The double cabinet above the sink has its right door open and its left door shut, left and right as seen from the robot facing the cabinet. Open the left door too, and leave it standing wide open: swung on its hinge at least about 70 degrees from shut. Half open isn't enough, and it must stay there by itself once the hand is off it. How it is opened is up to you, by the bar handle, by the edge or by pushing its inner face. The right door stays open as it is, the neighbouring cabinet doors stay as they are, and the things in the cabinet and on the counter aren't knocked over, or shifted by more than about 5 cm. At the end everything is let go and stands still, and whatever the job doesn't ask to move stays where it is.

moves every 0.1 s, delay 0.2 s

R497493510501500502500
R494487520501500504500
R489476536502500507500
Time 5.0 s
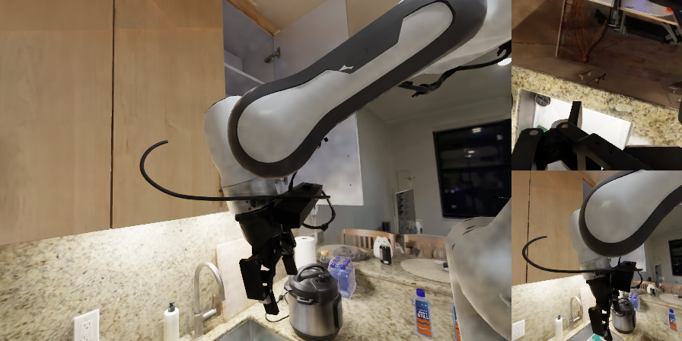C496 R512550346527595515450527417091e600454291

R486466550503499509500
R484459558503499510500
R483457560504499511500
R482457560504499511500
R481459559504499511500
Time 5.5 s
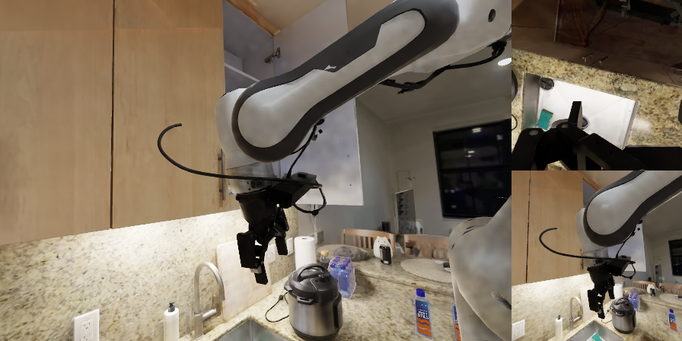C496 R507541361516597517447523418091e599453292

R480460559504498510500
R479460560504498510500
R479460561504499511500
R478460562504499511500
R478461562504499511500
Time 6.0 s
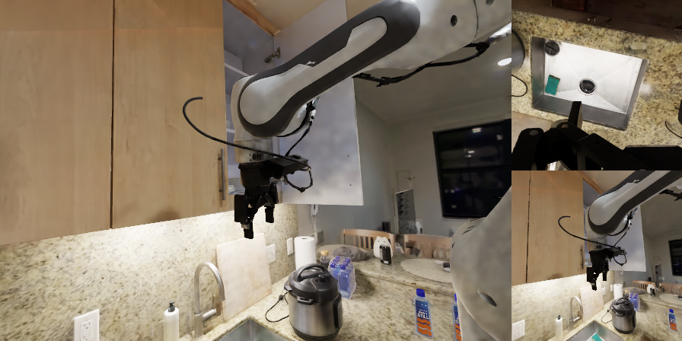C496 R501528379502598522444519419091e597452295

R477461561504498511500
R476461561504498512500
R475461560504498513500
R474461559504499514500
R473461559504499515500
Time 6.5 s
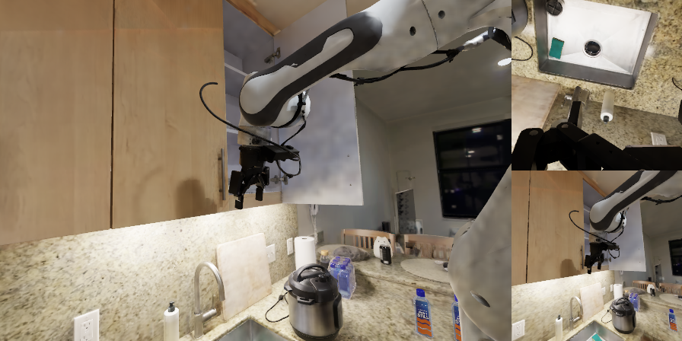C496 R494514400486595527442515420091e592450301

R472461558504498516500
R471460559504498516500
R470461559504498517500
R468461558505498517500
R469465551505498516500
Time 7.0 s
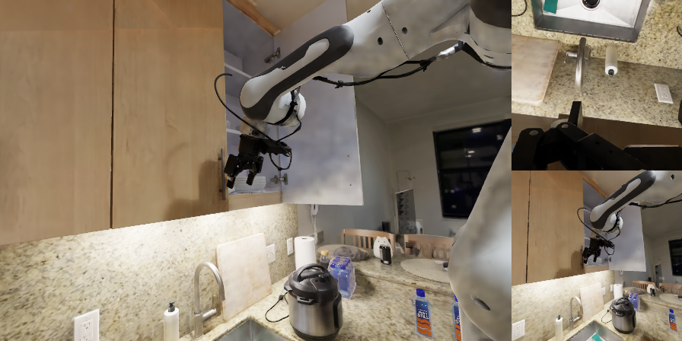C496 R485500420467589533440507420091e587448310

R471470544504498514500
R478479529503498509500
R485486518502498505500
R490491509501498503500
R493492505501498502500
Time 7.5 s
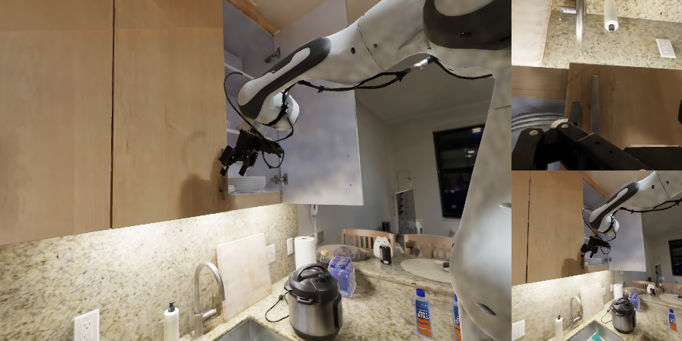C496 R477491435453580536440500420091e581447318

R495493504
R496493504
R497495504
R498497503
R499499502
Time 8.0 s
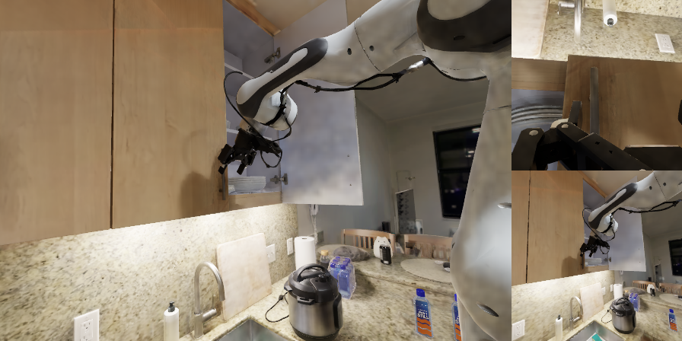C496 R475489436451579536441500420091e580447319

hold
hold
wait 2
R494494510
R488488520
R484485527
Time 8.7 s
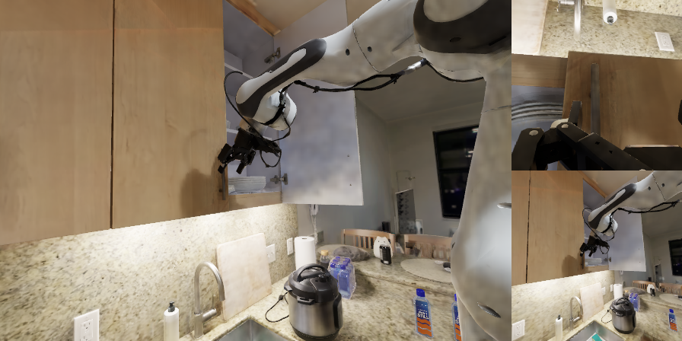C496 R474488437450579536441500419091e579447320

R483486528
R485489525
R489493517
R492493513498501499500
R494494510
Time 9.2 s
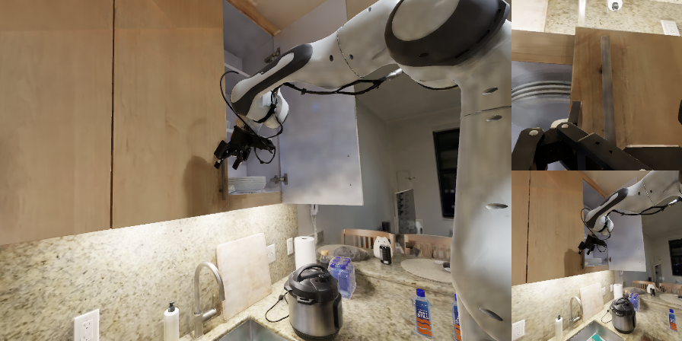C496 R470483446450578538441501420091e574448326

R495494509
R496495508
R497495507
R497496507
R497496507
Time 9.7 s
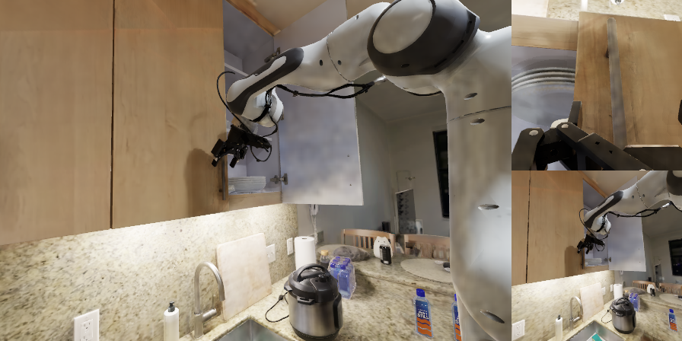C496 R467481450450578538441501420091e570448330

R498497506
R499498504
R501499502
R502500500
R503500499
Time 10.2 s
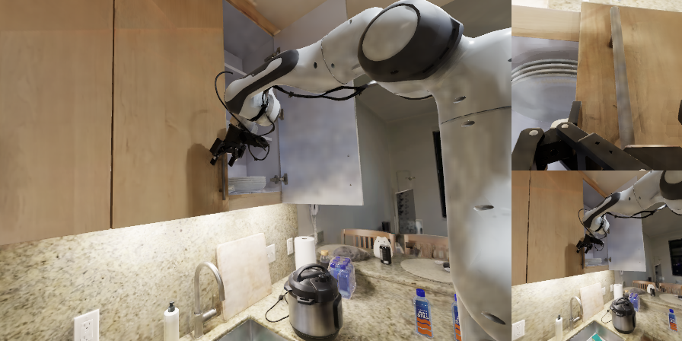C496 R465480452450578538441501420091e568449332

R504501499
R503500500
R503500500
hold
hold
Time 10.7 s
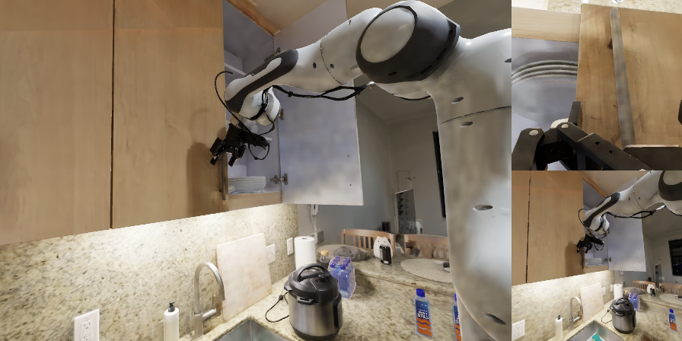C496 R465480452450579537441500419091e567449333

hold
hold
hold
hold
R499500500500500500460
R499500500500500500460
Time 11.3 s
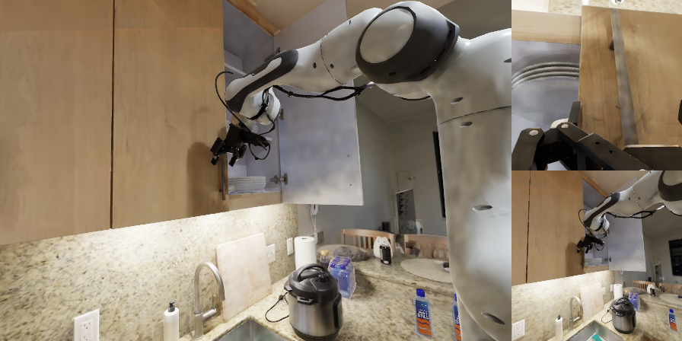C496 R466480452451579537440499420091e567449333

R499500500500500500460
R499500500500500500460
R500500500500500500460
R500500500500500500460
R500500500500500500460
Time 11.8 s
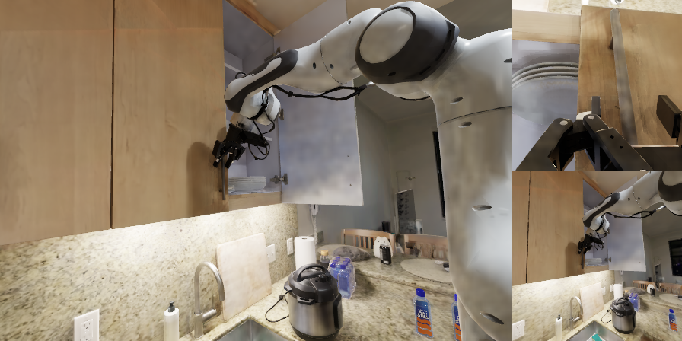C496 R465480452451579537440499420047e567449333

R500500500500500500462
R500500500500500500473
R499500498500499500482
R497500497500499500487
R497500497500499500487
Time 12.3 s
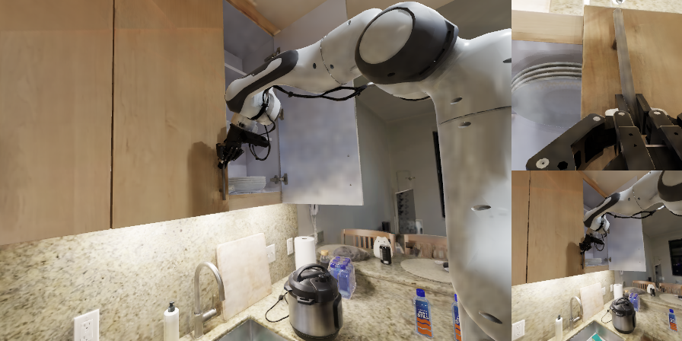C496 R466480453451579537439499420013e567449333

R497500497500499500487
R497500497
R497500497
R497500497
R497500497
R502500492500501500490
R507500487500504500490
R515500477500508500490
R523500467500511499490
R528500458500514500490
R531500452501515501490
R531500449501515502490
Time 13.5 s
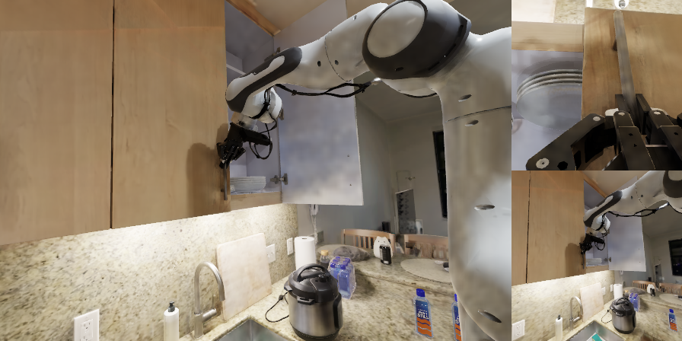C496 R470480449456580540433500426014e571448328

R530500447502515502490
R528500446502515502490
R525500446502515502490
R523500445502514502490
R521500444502514501490
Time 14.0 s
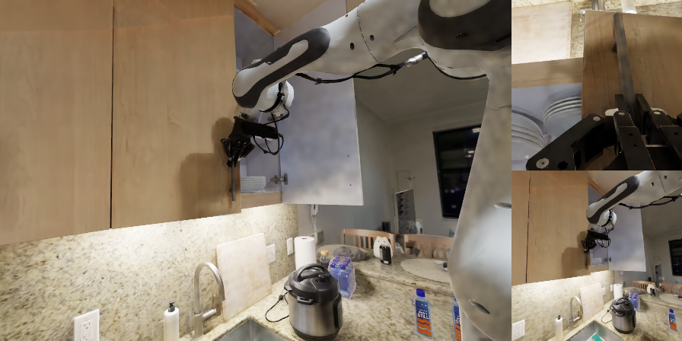C496 R480480434465581547420500440013e581447315

R519500444502514501490
R517500444502514501490
R514500444502514501490
R512500445502514501490
R509500447503514501490
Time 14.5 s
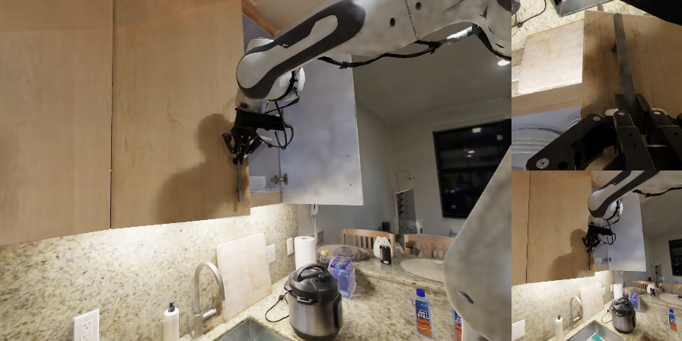C496 R486480418474582551411500455013e588449302

R507500448503514501490
R505500450503514501490
R503500452503514501490
R501500453503514501490
R500500455503514501490
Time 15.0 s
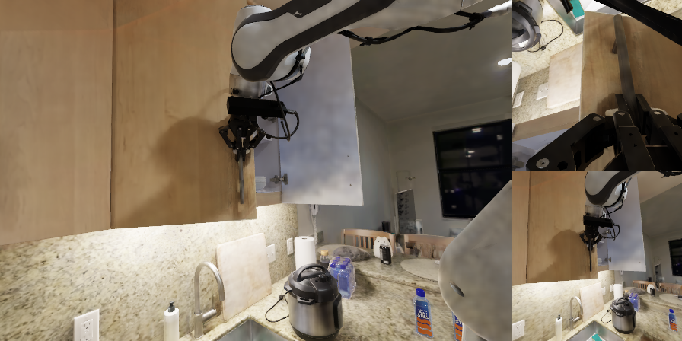C496 R489480398485582555404500473013e592453290

R498500457503514501490
R497500458503514501490
R496500460502514501490
R495500461501515500490
R493500462501515500490
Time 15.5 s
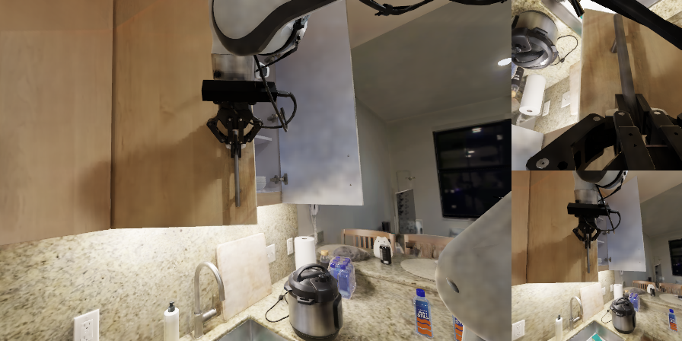C496 R488480379494582558400500490014e592456282

R492500462500516500490
R491500463499516500490
R490500463499516500490
R489500464498517500490
R488500464498517500490
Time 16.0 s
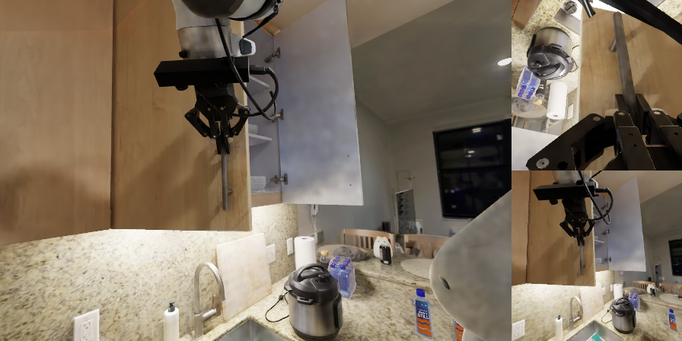C496 R483480362504581559400499508014e587457279

R487500465498517500490
R487500467498516500490
R491500474497514499490
R493500478497512499490
R495500482497511499490
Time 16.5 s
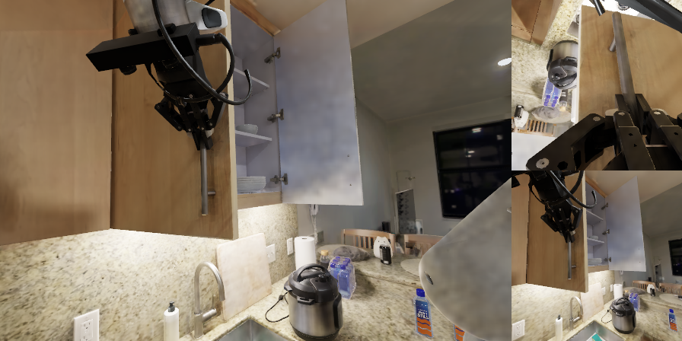C496 R476480348513581558403499524014e578456279

R496500485497510499490
R498500487498509499490
R500500490498508499490
R501500491498507499490
R501500492498507499490
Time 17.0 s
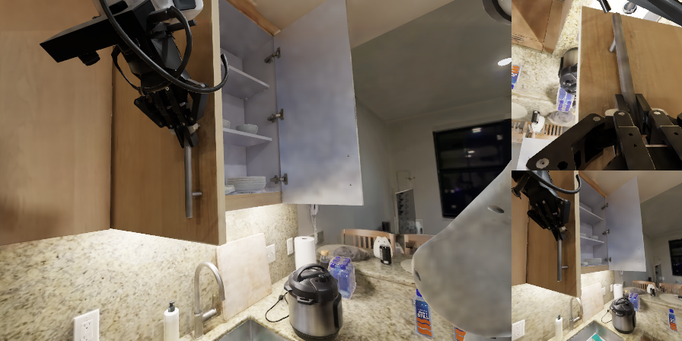C496 R471480341519581555406499533014e571456282

R501500492498507499490
R501500492498507499490
R503500493499506500490
R504500496499505500490
R506500497499505499490
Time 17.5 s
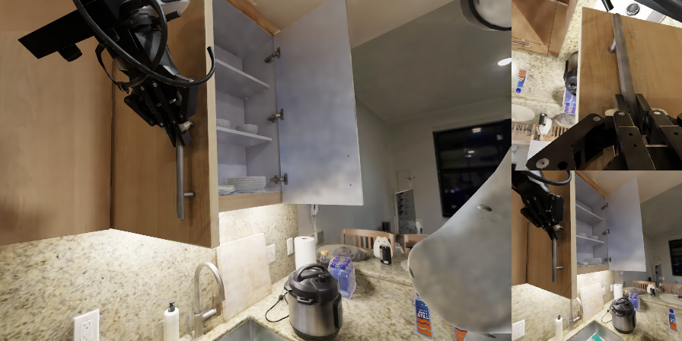C496 R469480339521581554407499537014e568455283

R506500498499504499490
R507500498499504499490
R507500499499504499490
R507500499499504499490
R507500499499504499490
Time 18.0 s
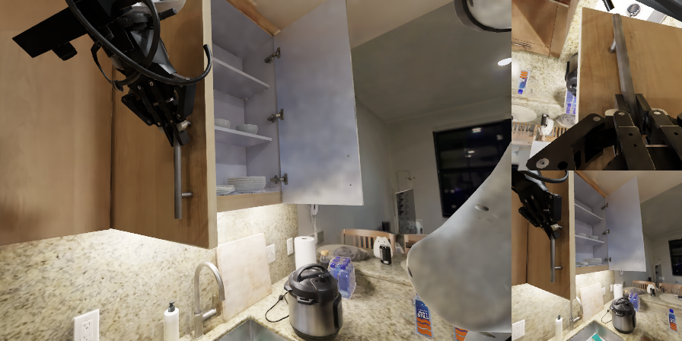C496 R468480338521582554407499537014e567455284

R507500499499504499490
R507499498499504499540
R506498497499504499540
R504492493499503500540
R497487491500502501540
R491480488501501501540
R487476487501501501540
